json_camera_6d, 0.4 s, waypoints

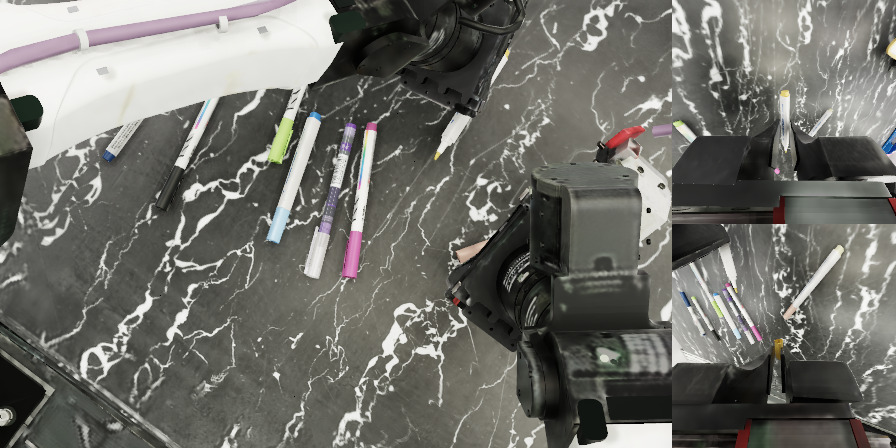R 108 40 684, -7 -28 96, 78 59 22, 11. L 115 -113 729, 49 -5 87, 79 45 -42, 12. Camera 760, -2 -19 -98
{"right": {"position": [0.108, 0.040, 0.684], "rotation": [0.623, -0.762, -0.177, 0.779, 0.586, 0.224], "gripper": 0.011}, "left": {"position": [0.115, -0.113, 0.729], "rotation": [0.364, -0.894, -0.263, 0.789, 0.446, -0.423], "gripper": 0.012}}

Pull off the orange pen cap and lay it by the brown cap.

{"right": {"position": [0.131, 0.062, 0.718], "rotation": [0.525, -0.826, -0.205, 0.831, 0.549, -0.085], "gripper": 0.000}, "left": {"position": [0.093, -0.126, 0.758], "rotation": [0.492, -0.833, -0.253, 0.828, 0.537, -0.159], "gripper": 0.000}}
